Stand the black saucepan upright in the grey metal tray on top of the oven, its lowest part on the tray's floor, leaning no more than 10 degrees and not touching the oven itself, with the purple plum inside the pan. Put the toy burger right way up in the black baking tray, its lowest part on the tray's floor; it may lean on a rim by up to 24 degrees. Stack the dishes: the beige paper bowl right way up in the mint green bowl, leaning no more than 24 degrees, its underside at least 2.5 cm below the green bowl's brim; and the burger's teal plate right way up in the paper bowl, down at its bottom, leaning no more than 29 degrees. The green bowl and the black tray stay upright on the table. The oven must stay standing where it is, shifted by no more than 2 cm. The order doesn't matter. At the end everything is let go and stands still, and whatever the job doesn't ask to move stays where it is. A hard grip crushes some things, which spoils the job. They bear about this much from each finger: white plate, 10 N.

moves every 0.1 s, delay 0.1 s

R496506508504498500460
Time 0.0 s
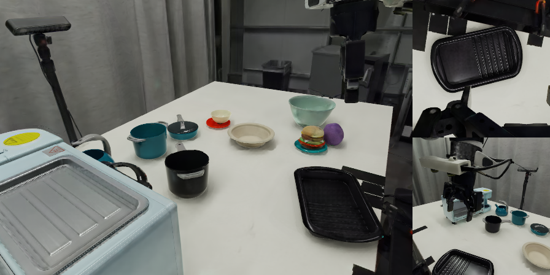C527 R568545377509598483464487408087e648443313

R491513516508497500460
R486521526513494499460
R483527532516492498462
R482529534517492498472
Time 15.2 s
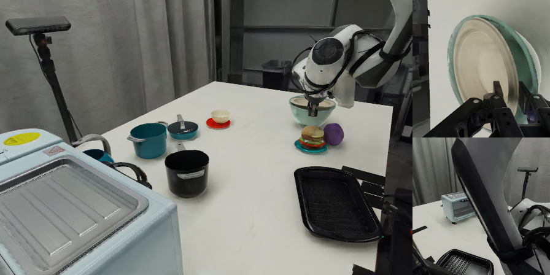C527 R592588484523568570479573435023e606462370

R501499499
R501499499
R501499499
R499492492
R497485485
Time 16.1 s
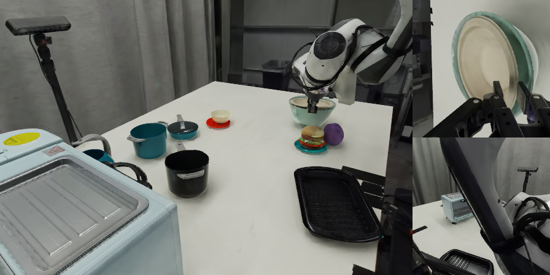C527 R590583481522568570478574436023e608459366

R497475470492500500500
R498485469485498502500
R497496468479496503500
R496503468475494505500
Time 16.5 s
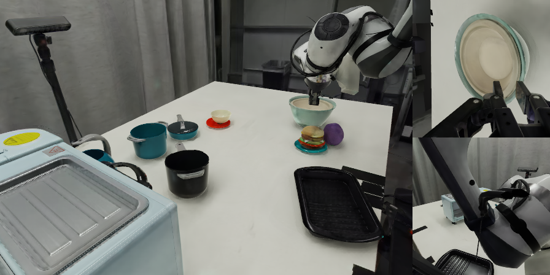C527 R588576474522573565478569431023e611453359

R495507469474493506540
R494508469473493507540
R493508470473492508540
R494507470474492508540
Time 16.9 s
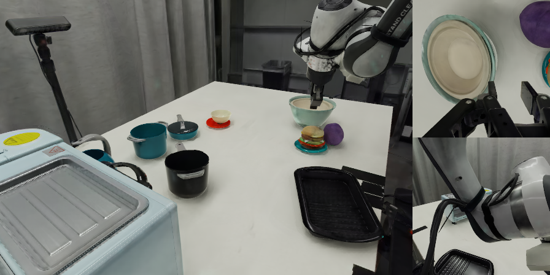C527 R587578467516586548478550416035e615451357

R495506471475493507540
R496504474478494506534
R496503480482495505525
R495502487485495504515
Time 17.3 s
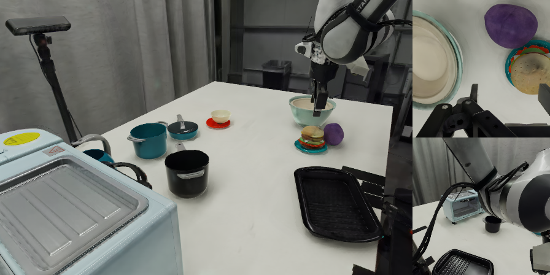C527 R585581457507597522481523405076e618450356

R495502490487496504507
R495502493488497504500
R495503494489497505500
R495503498492498504500
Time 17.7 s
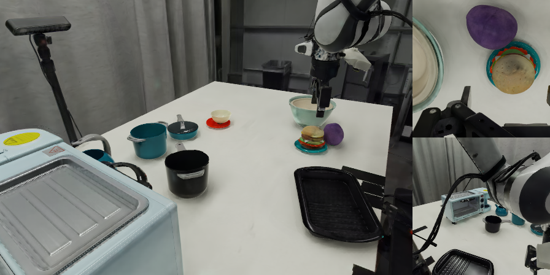C527 R585581453504599509484510402087e619450356

R495505500493499504500
R494506500493499504500
R494506502494499504500
R495506504496499503500
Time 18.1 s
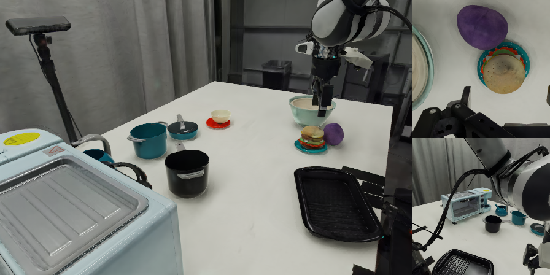C527 R584580450503600503485503401087e619450356

R495505506497500503500
R495505506498500503500
R495505506498500503500
R495505506498500503500
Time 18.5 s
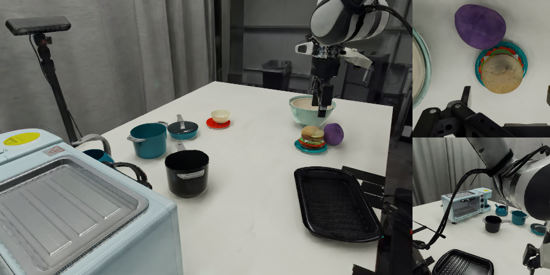C527 R584581450502600501486502401087e619451357

R497504506
R498503505
R499502503
hold
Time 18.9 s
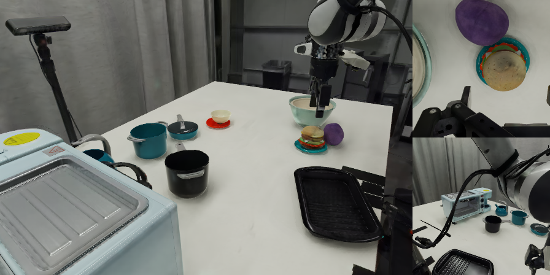C527 R583582452500600500486500401087e619452359

hold
R501499499
R501498499
R501498499
R501498499
R501499499
R501499499
R501499499
R501499499
R501499498
R500499498
R500499498
R500498498
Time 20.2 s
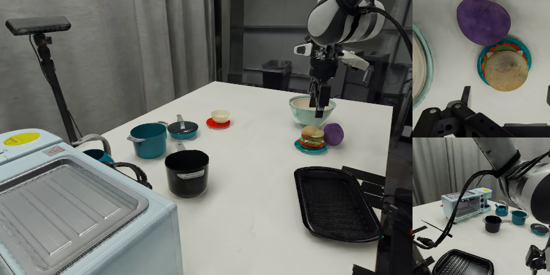C527 R583582452500600500486499401087e619452360

R500498498
R501499498
R501499498
hold
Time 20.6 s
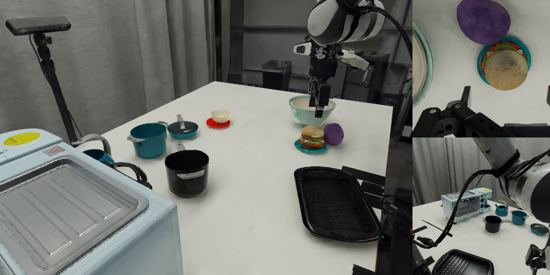C527 R583582452500600500486500401087e619452359

hold
hold
hold
hold
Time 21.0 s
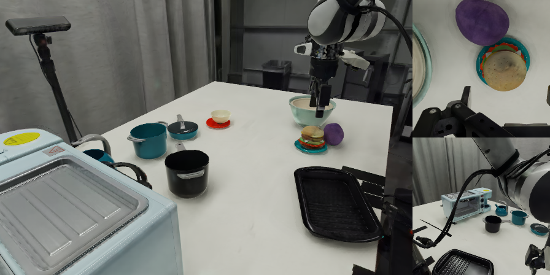C527 R583582452500600500486500401087e619452359

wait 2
R499512500
R499524500
R499537500
R498548502
R498550504
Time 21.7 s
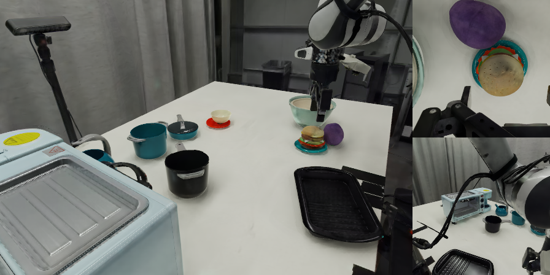C527 R584586450500600499486499401087e618452360

R497548506
R497537508
R497527509
R498517508502500499490
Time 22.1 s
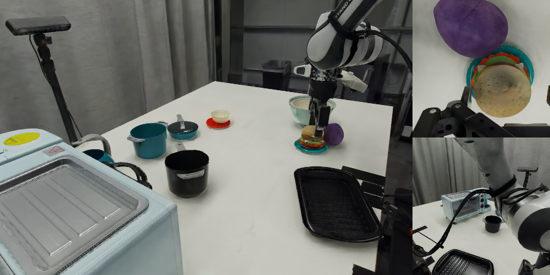C527 R584597448500600498486498401087e617456366

R499510507502500499490
R499507508502500499487
R499507507502500499495
R499507507
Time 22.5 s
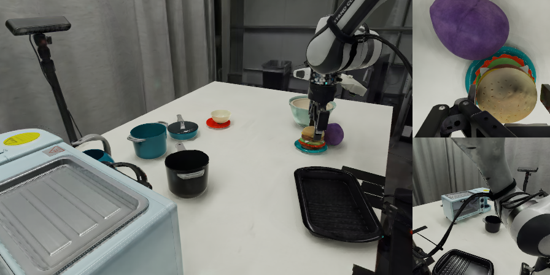C527 R584599448500600498486498401073e617457367

R498507507
R498507507
R499507507
R499507507
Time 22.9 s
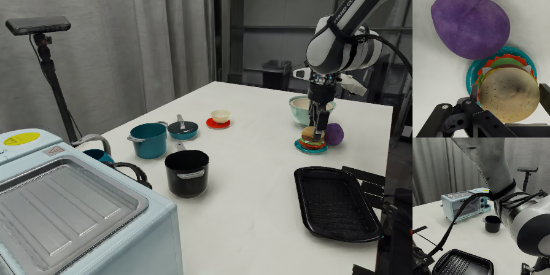C527 R584599449500600499486499401071e616457367

R499506505
R499504505
R499501504
R499499503500500500460
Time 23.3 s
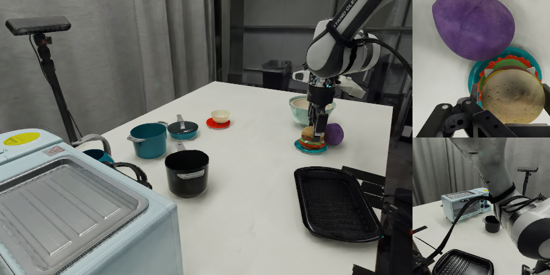C527 R584601449500600500486500401071e616458368

R499499502500500500460
R500499500500500500460
R500500499500500500460
R500500499500500500460
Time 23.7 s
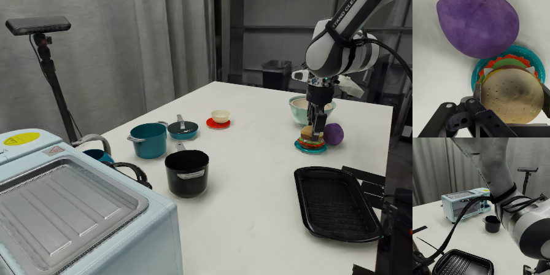C527 R583601450500600500486500401065e616458369

R500500499500500500460
R500500499
R500500499
R500500499
R500500499
R496497498
R491495497
R489488496
R489482497
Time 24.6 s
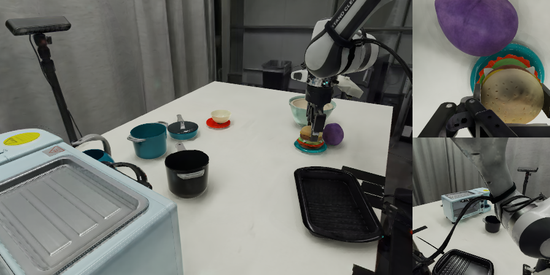C527 R582601450500600500486500401065e616458368

R493473490
R496465481
R498463467
R498463454
